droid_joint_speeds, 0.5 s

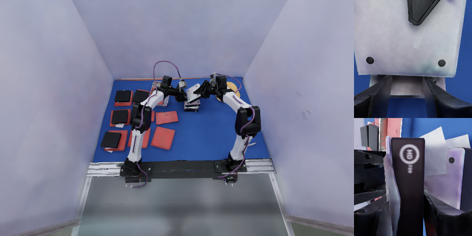R joints 9 111 84 -9 -36 42, 482 -113 165, 55 68 -48, 3 -59 -80, 32. L joints -23 134 111 -14 56 32, 482 -42 123, 8 -93 -35, -100 -9 3, 41. Camera -140 45 955, 47 -1 -88, -4 -100 0

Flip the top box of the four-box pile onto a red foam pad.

[0.02, -0.03, 0.45, -0.55, 0.02, -0.28, 0.82, 0.07, -0.12, -0.07, -0.11, 0.05, 0.06, 0.53]
